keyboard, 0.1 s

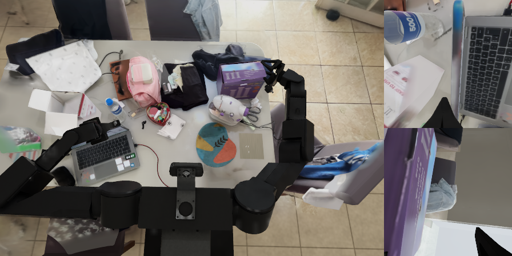R 336 927 622, -76 18 62, -13 -98 12, 69. L -404 954 318, -11 92 37, 33 39 -86, 0. Camera 1172, 0 95 32, 100 0 0

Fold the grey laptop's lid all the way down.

R> r7 w2 e1 L> d4 f6 s12 k1 l1
